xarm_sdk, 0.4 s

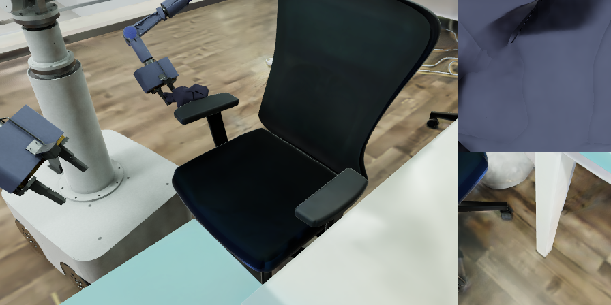R 373 -300 873, 62 33 -71, 48 -88 1, 81. L 28 303 635, 69 -5 -72, -7 -100 0, 43. Camera 906 -510 1353, -46 62 -64, 80 60 0
right.set_servo_cartesian([373.5, -300.3, 872.9, 179.4, -45.1, 28.8])
right.set_gripper_position(844)
left.set_servo_cartesian([28.3, 302.7, 635.2, -179.9, -43.9, -3.9])
left.set_gripper_position(443)

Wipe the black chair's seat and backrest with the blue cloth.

right.set_servo_cartesian([373.4, -300.2, 872.9, 179.4, -45.0, 28.9])
right.set_gripper_position(848)
left.set_servo_cartesian([53.2, 299.4, 631.3, -179.3, -45.0, -4.9])
left.set_gripper_position(308)
